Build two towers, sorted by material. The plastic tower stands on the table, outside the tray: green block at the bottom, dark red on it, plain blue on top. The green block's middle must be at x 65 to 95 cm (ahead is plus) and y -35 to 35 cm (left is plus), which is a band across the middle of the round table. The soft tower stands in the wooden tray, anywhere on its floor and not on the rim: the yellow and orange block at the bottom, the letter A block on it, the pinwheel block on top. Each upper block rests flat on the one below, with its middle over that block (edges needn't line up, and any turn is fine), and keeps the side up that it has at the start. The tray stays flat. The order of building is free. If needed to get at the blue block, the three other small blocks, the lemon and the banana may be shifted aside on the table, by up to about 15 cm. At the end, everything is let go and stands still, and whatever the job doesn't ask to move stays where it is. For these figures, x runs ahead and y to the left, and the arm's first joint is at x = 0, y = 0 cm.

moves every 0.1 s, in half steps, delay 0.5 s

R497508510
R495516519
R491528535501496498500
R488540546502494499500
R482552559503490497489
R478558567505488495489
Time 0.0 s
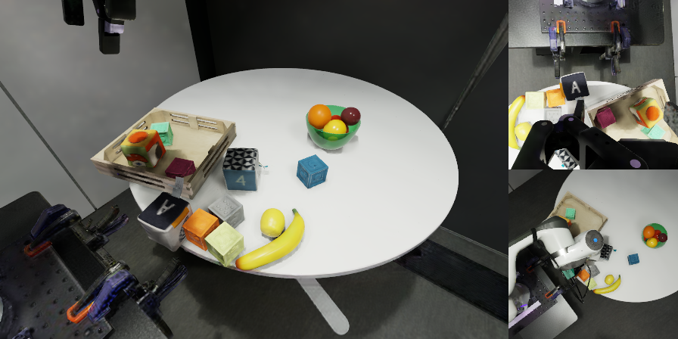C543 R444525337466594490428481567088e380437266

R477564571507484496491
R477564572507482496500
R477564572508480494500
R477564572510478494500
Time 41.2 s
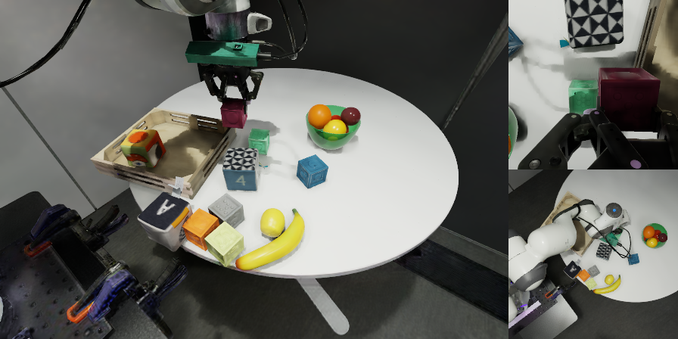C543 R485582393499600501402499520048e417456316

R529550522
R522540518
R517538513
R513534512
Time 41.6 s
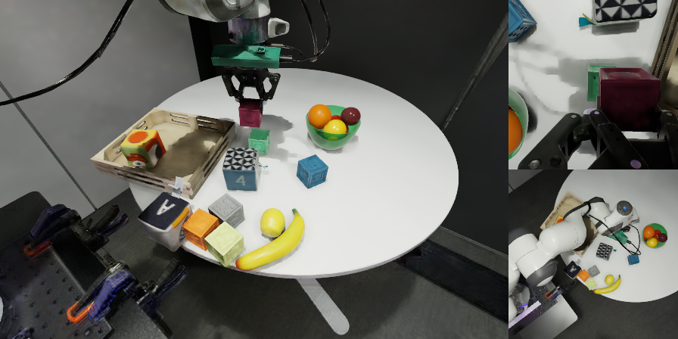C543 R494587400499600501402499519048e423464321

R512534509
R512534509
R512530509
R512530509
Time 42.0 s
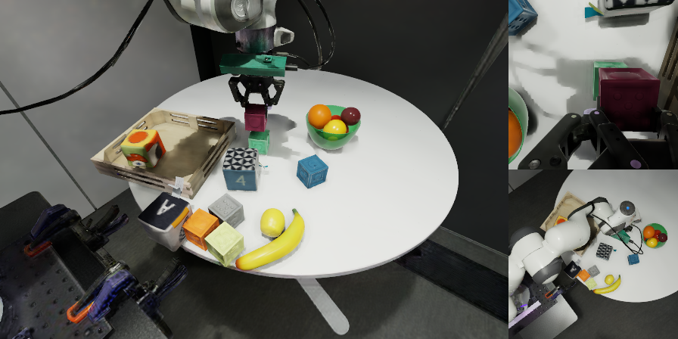C543 R497592402499600501402499519048e426469324

R514532510
R513530512
R513526512
R515522512
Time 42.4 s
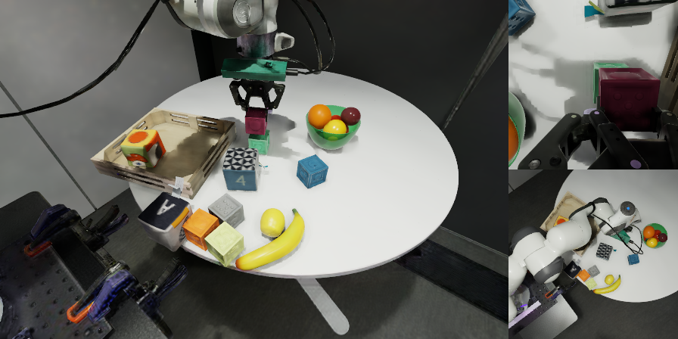C543 R497594402498600500402498519048e427471325

R515518512
R515518512
R513518512
R512518509
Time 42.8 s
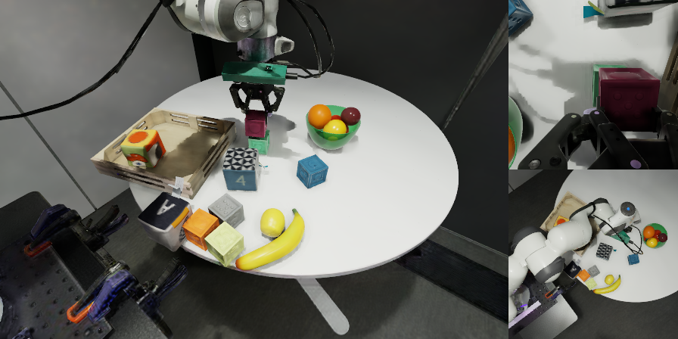C543 R496596401498600499402498519048e427471326

R509514506
R505506503
hold
R502496501
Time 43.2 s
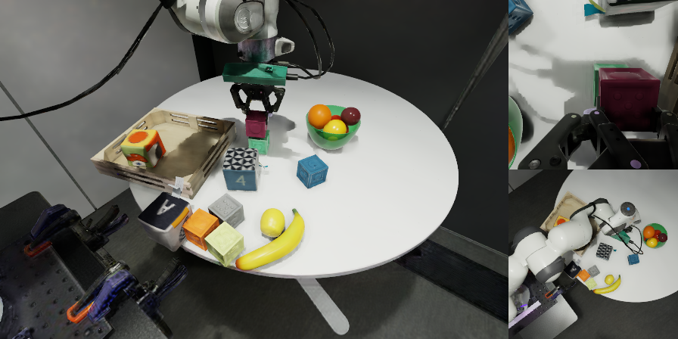C543 R497597402498600500402498519048e428472326

hold
hold
R496500499
R496500499
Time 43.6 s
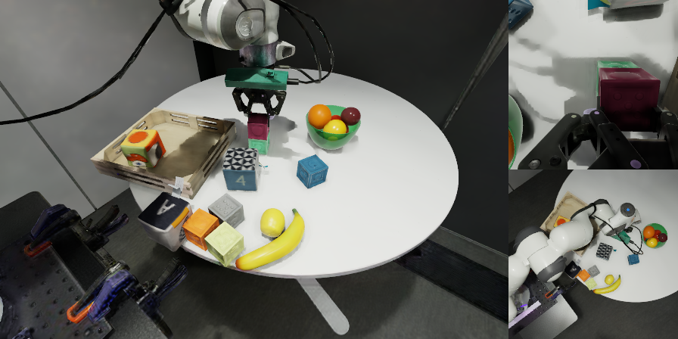C543 R498599403499600501402499519048e428474327

hold
hold
R499500496
R499500496
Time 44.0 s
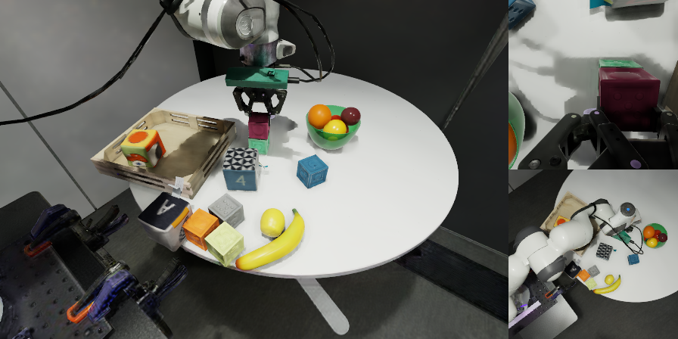C543 R499599403500600501402500519048e428474327

hold
hold
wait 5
R497500497500498500524
R498498499500498500524
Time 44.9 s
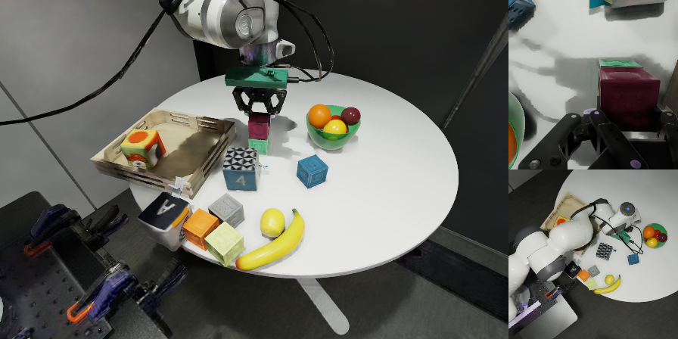C543 R499599403500600501402500519048e428474327

R498498499500498500524
R500496500500498500517
R500496500500498500508
hold
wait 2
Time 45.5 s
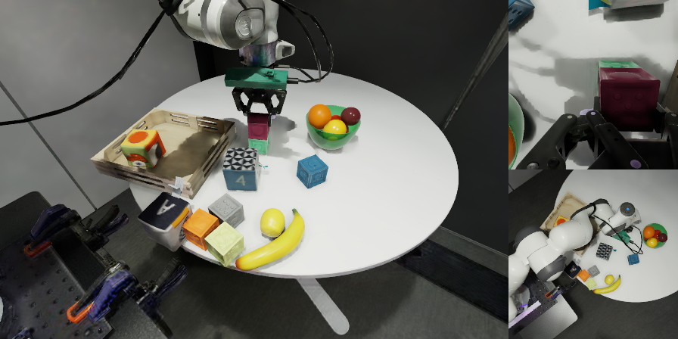C543 R498599403500600500402500519059e428474327

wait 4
R499486498
R499476498
R499458496
R498446493
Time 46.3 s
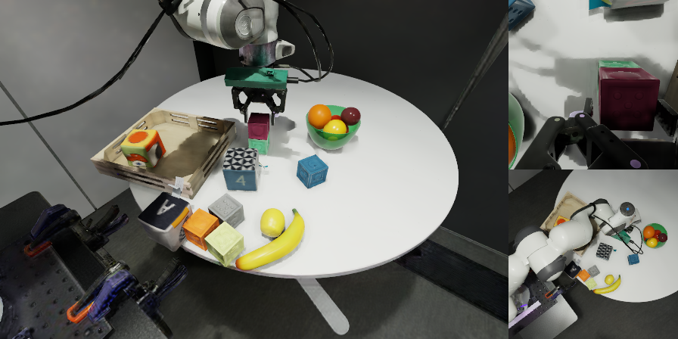C543 R498599403500600500402500519072e428474327

R508440479497504503500
R518438463497506503500
R537452446497518503506
R549468432497530503506
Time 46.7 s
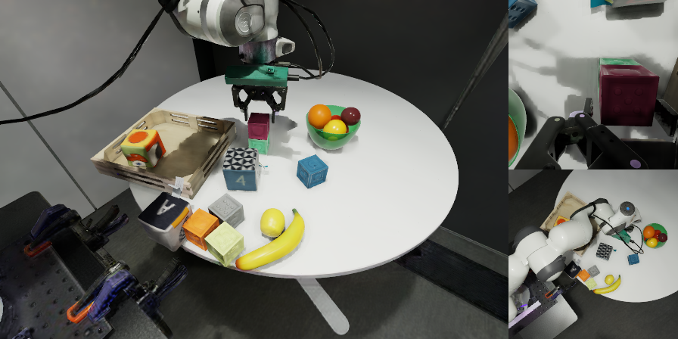C543 R499597404501600501402501518072e428473327

R553488425499542504505
R550500426499552504500
R544510435501556504500
R541512440501558504500
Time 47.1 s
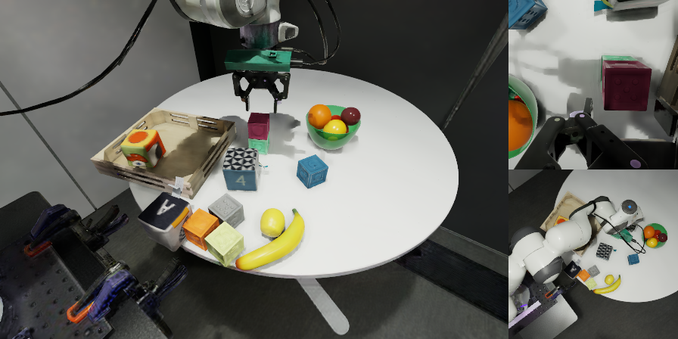C543 R501588403501600501402501520072e427469324

R539518448501558504500
R540522451501558504500
R541530453501558502500
R543538455501558502500
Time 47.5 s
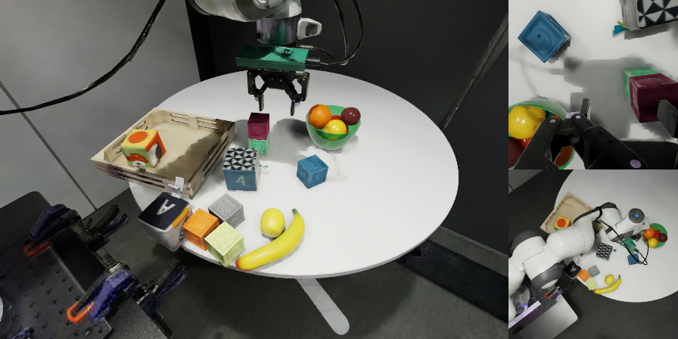C543 R511585392501600500407501536078e428468321

R547546455501558502500
R551552456501558502500
R556558461502554501500
R556558469504548499500
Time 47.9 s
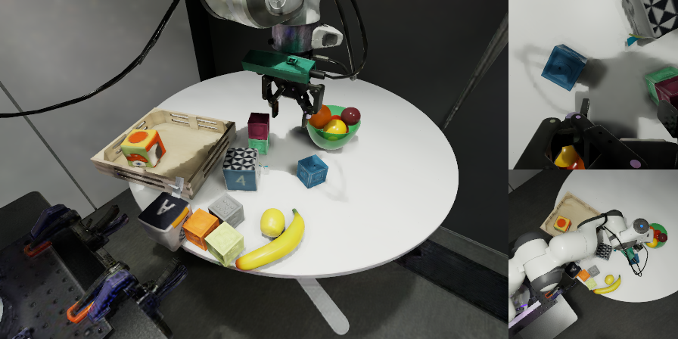C543 R517586383501600500419501559078e430468319

R550552482504538499500
R543550493502528499500
R539546500502518499500
R536542505502514499500
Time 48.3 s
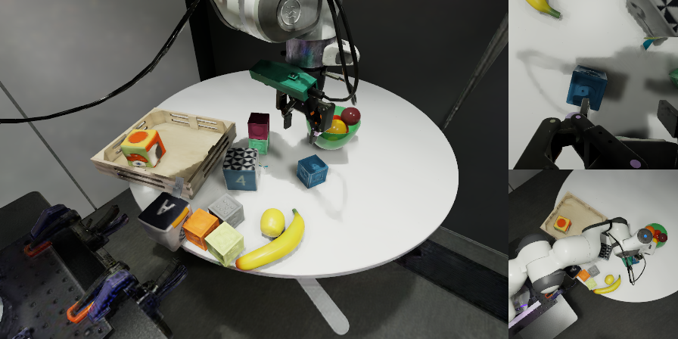C543 R523591373499600499437501578078e433470319

R531540506503512497500
R529534508503510497500
R525532509502508499500
R522530512502508499500
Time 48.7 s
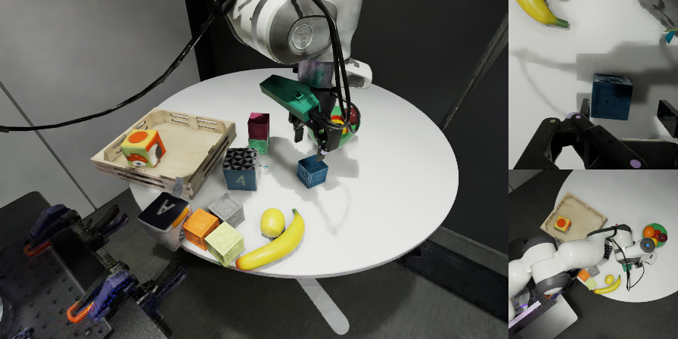C543 R527597367499600499450500587078e436473318

R522530512502508499500
R521532514502506499500
R521530514504506499500
R521524514504506499500
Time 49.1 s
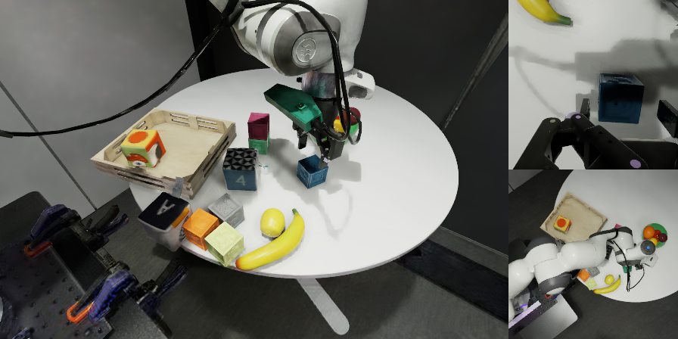C543 R529601366499600499453501588078e438476319

R519520515504506499500
R519516515504506499500
R516514517504506499500
R516514517504506499500
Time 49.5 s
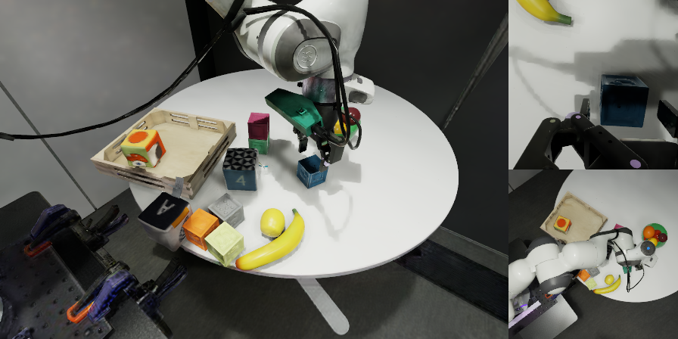C543 R529603365499600499453501588078e438477319

R515514512
R513512507
R507508504
R503502503
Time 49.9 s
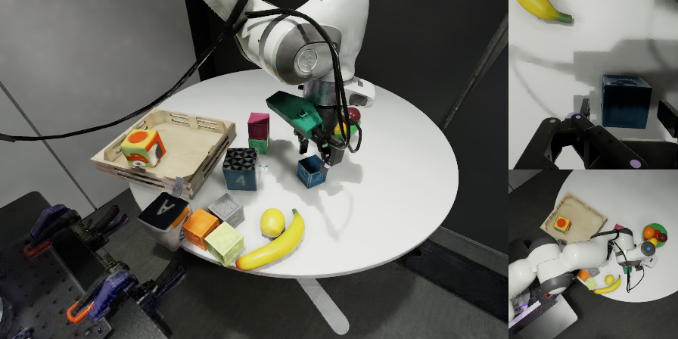C543 R530604365499600499454500589078e439478320

hold
R498494499
R496494499
R495496497
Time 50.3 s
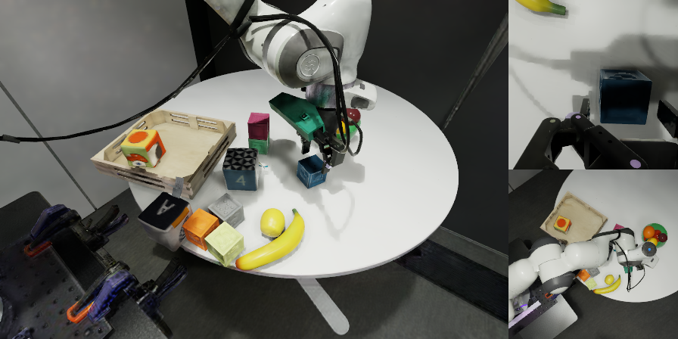C543 R532606367499600501455499589078e440480320

R495496497
R495496497
R495496497
R495496497
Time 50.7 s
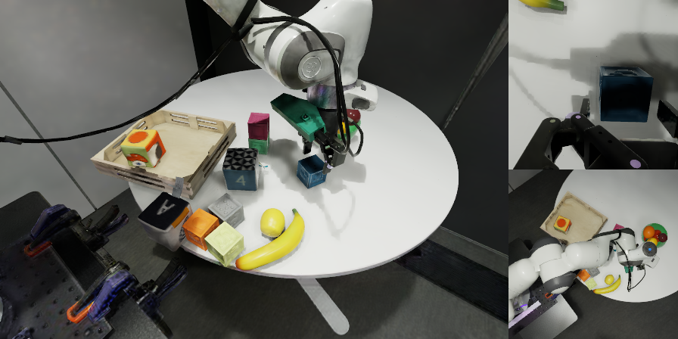C543 R533606368499600501456499590078e440481320

R495496497
R495496497
R495496497
R495496497
R495498497
R495498497
R495500497
R495500497
R496500499
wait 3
R495500503
R492500506
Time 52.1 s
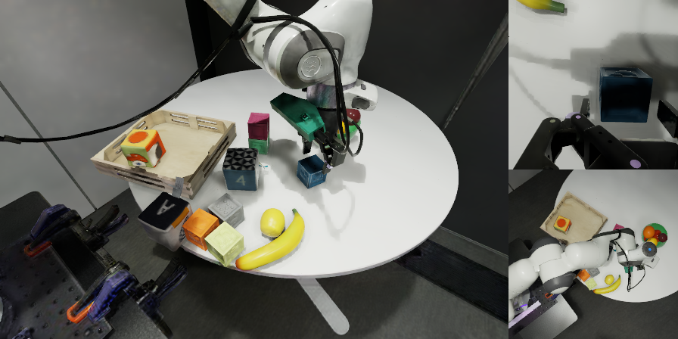C543 R532606367499600501456499590078e440481320

R495506505
R499512504
R501514502
R504518501
R505522503
R507524504
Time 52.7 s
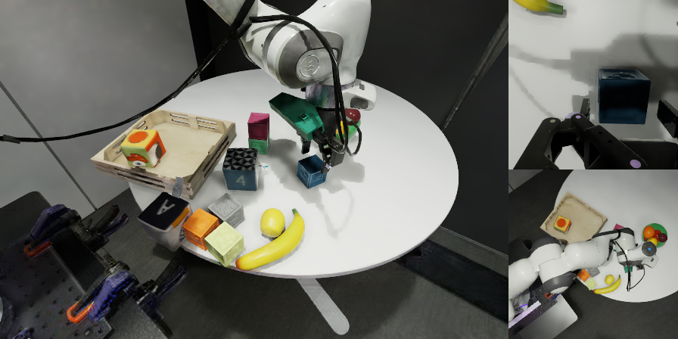C543 R531606368499600501456499590078e440480320

R509528504
R511532507
R511532507
R511532507
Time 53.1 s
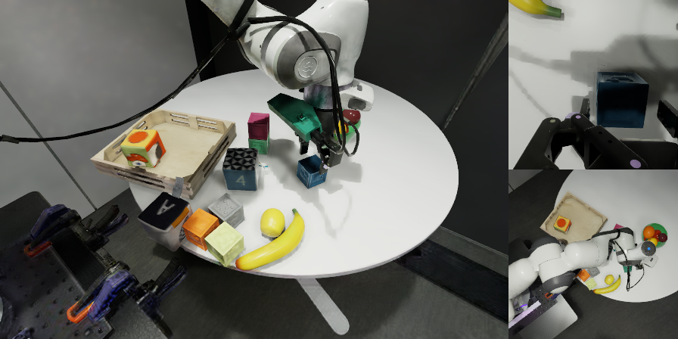C543 R530607368498600500455499589078e440480321

R511532507
R509532506
R510528509
R510524509
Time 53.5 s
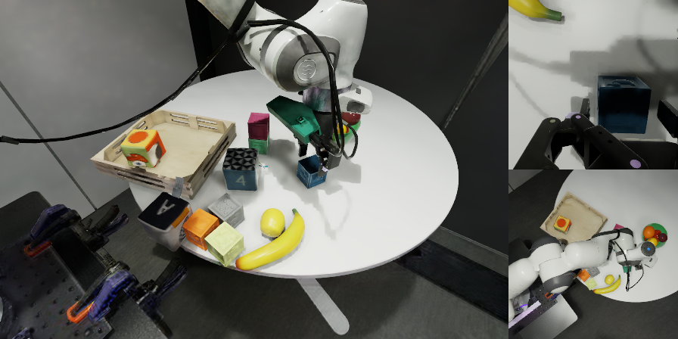C543 R530608367498600500455499590078e440481321

R512520509
R514518510
R514516510
R514516510
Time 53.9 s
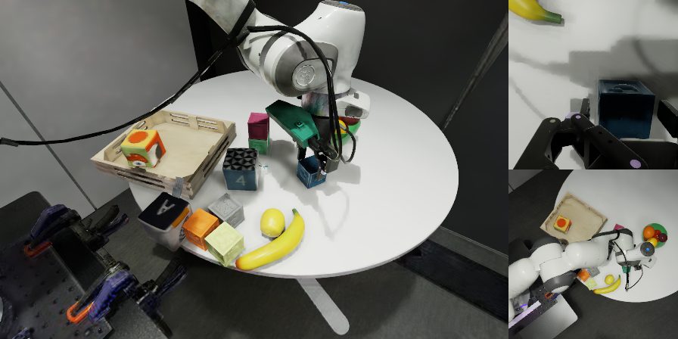C543 R529610366497600499455500590078e440482321

R512516509
R508512508
R509508506
R507502506
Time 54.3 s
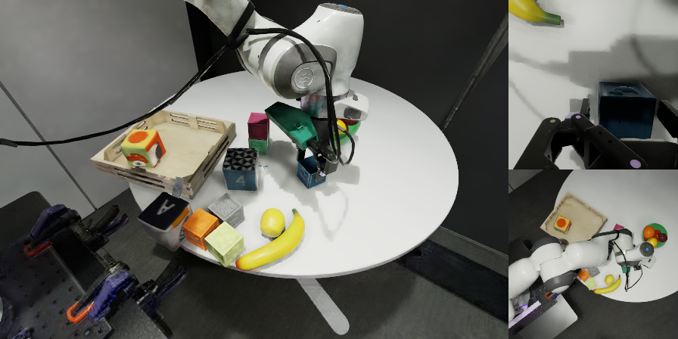C543 R529611366498600499455500590078e440482321

R507498504
R505496503
R504498501
hold
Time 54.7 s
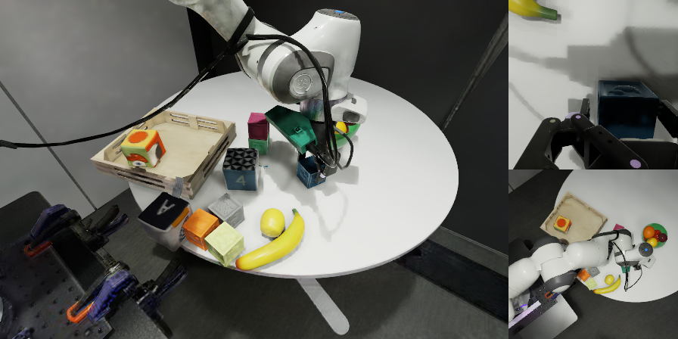C543 R530613367499600500456500590078e441483322

hold
hold
hold
hold
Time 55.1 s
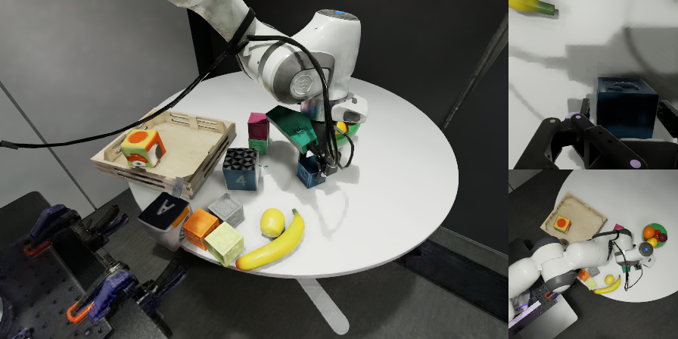C543 R530613368500600501456499590078e441484322

hold
hold
hold
hold
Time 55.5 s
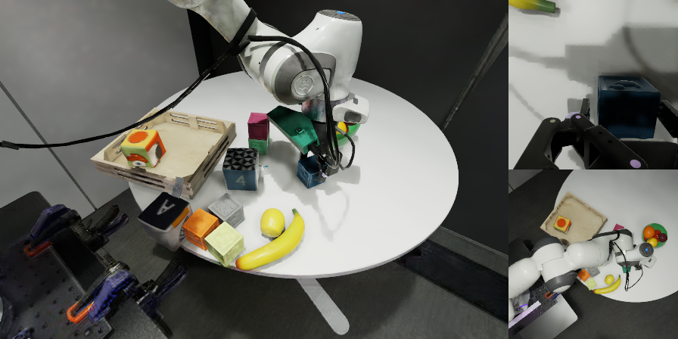C543 R531613368500600501456499590078e441484322

R499498498498498499460
R501498498498498499460
R501498498498498499460
R501498498498498499460
R501498498498498499460
R499500498499500498460
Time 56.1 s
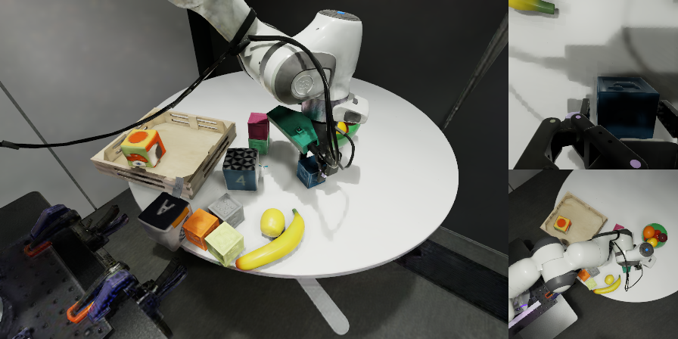C543 R531613368499600501456499590076e441484322

R499500498499500498460
R499500498499500498460
hold
hold
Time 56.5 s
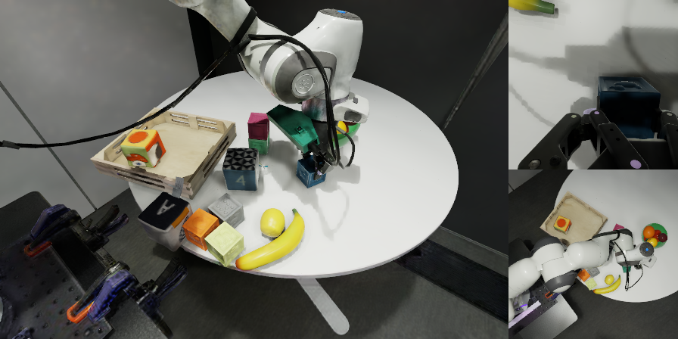C543 R531613368499600501456499590048e441484322

hold
hold
R501482496
R501464496
R495440503
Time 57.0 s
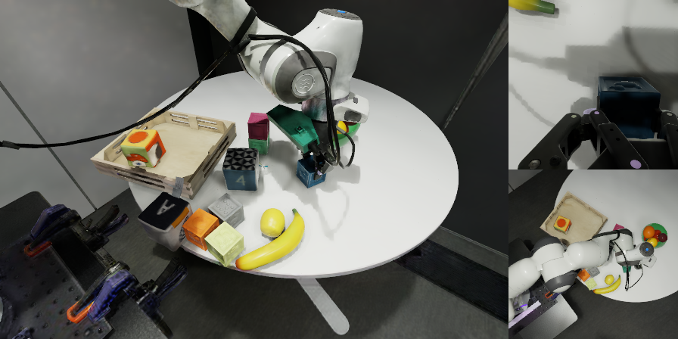C543 R531613368499600500455499590048e441484322

R488416507
R468408518501492502490
R452406527501486504490
R440412532499474504490
R435416535498462506490
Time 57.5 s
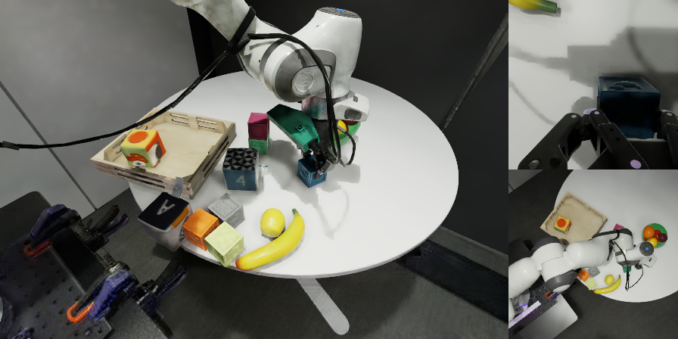C543 R531612368500600500455500589048e440483322

R433422534498454506490
R436424533500450506490
R438428531501446504490
R440432530501446504490
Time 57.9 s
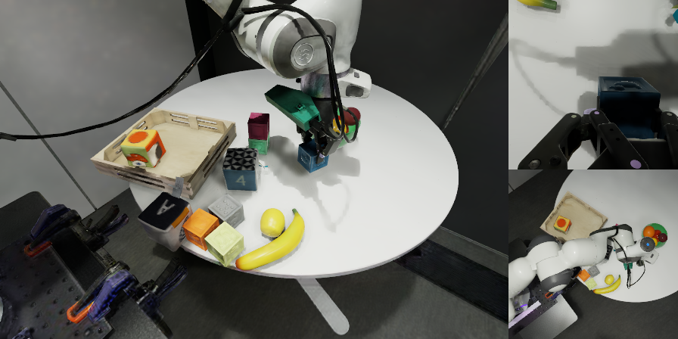C543 R530601372502600500452501588048e437478321

R438436531501444504490
R437438533500444506490
R434444538500444506490
R433448540501446504490
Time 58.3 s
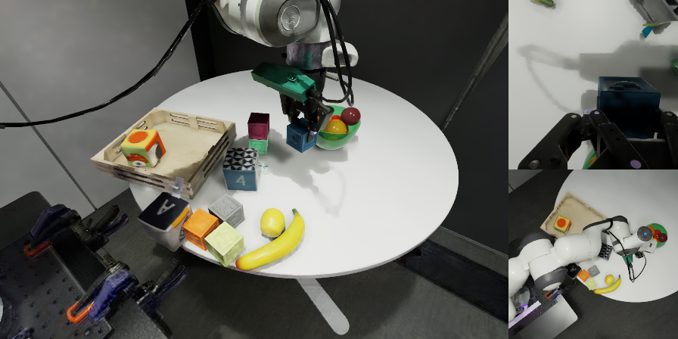C543 R523591379502600500435502576048e432471321

R430456546499446504490
R425464548499448504490
R425476550499452504490
R430488546499460504490
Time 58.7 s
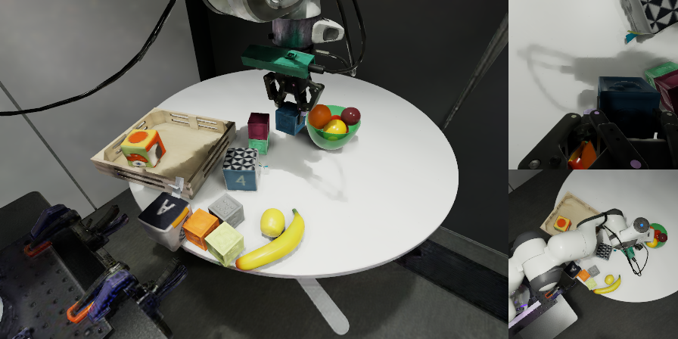C543 R516583385502600500417501556048e428467319

R449492530499472504490
R463506515499482504490
R478514506501490504490
R482520504501492502490
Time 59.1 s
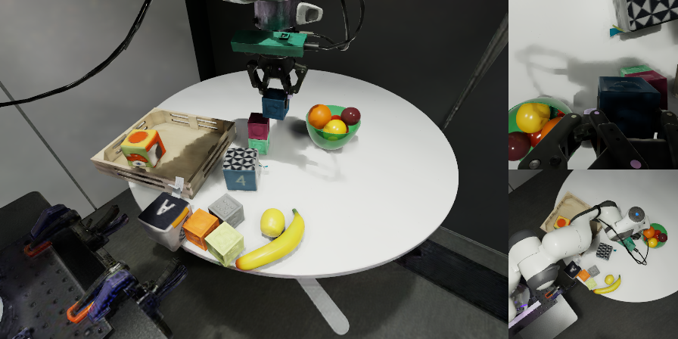C543 R507578394501600500406501534048e425464319

R491516504501494502490
R496518507
R500520508
R502520507
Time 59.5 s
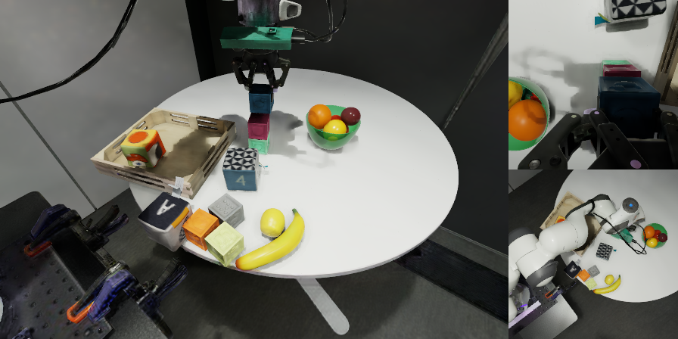C543 R500579400501600500402501521048e423464321

R502522507
R504516507
R504516509
R504516509
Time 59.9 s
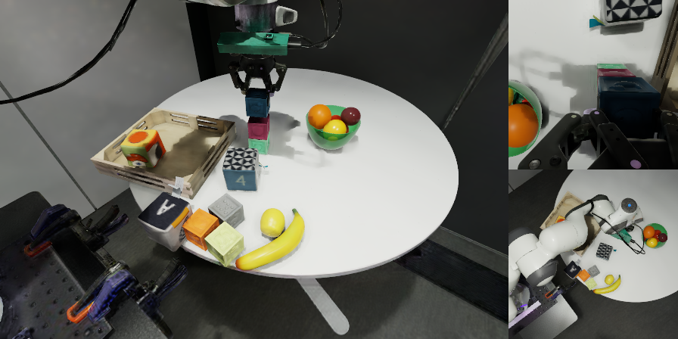C543 R498581399500600499402500520048e423464321

R504512509
R504508509
R504502509
R504500509
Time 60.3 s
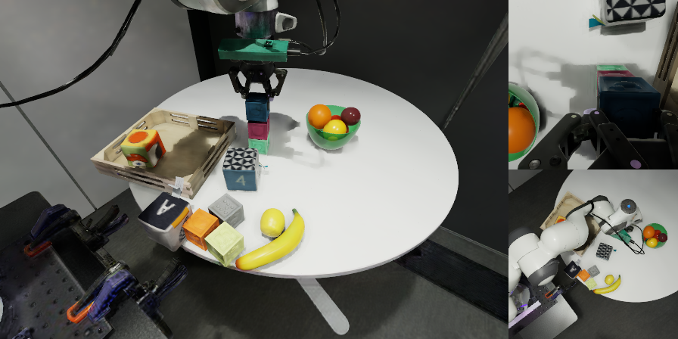C543 R497584399500600498402500520048e424465322

R502500507
R503500505
hold
hold
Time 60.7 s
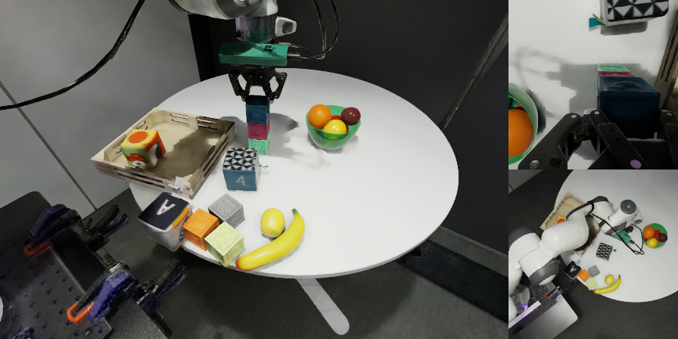C543 R498586399500600499402500520048e424466323

hold
hold
hold
hold
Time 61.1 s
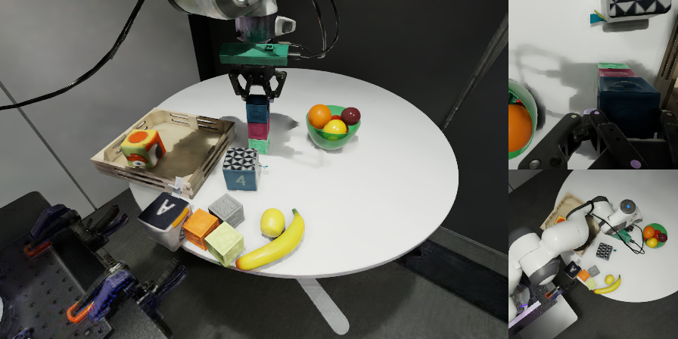C543 R498586400500600499402500518048e424466323

hold
hold
hold
hold
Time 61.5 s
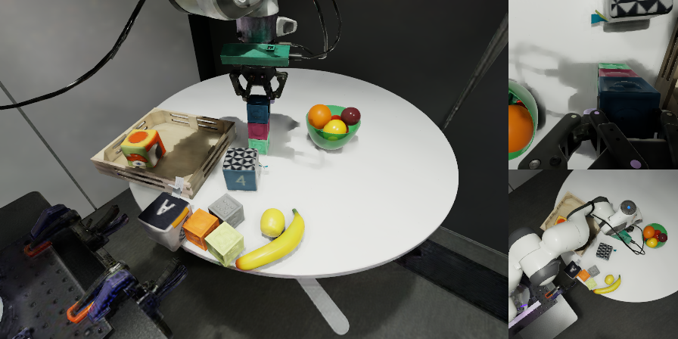C543 R498586400500600500402500518048e425466322

hold
R499500502500500500524
R500500500500500500524
R500500500500500500524
R500500500500500500517
R500500500500500500508
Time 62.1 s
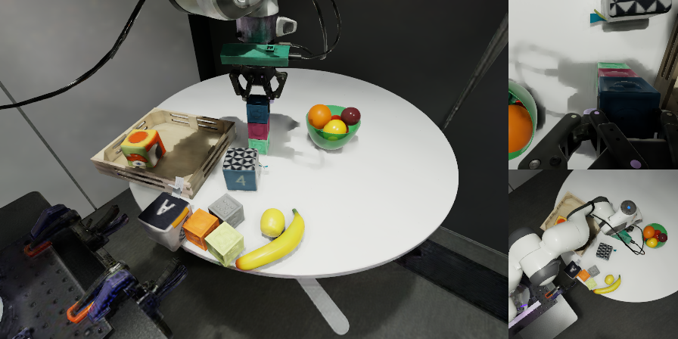C543 R498586400500600500402499519048e425466322

hold
hold
hold
hold
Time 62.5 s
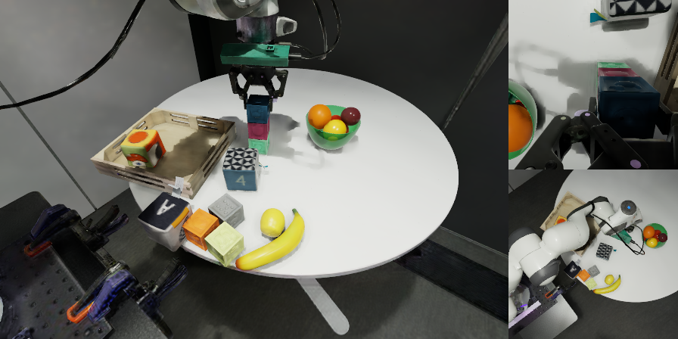C543 R498586400499600500402499519068e425466322

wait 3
R500488500
R500474500
R501456498
R497442495
R485430477
R473420462
R457432437495504503516
R444446415495506503516
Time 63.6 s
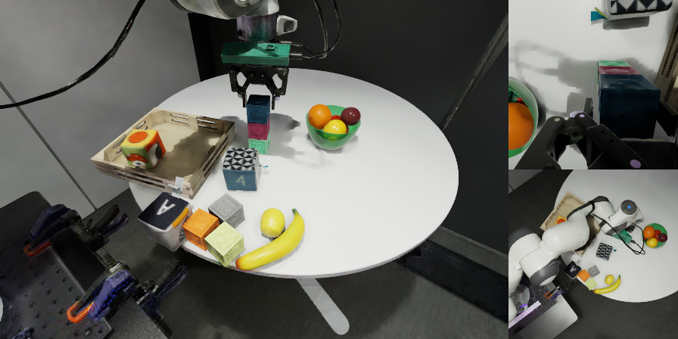C543 R498585401500600501402500519072e425466322

R432468397495508503514
R423482391496510501500
R423492391498512499500
R423496393500514500500
